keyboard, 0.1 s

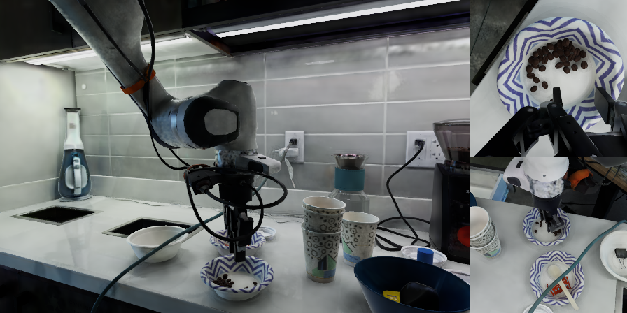R 1 253 565, 0 100 0, -28 0 96, 41. Camera 323, 0 9 100, 100 1 0

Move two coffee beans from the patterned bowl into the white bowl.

> f10 e1 x11
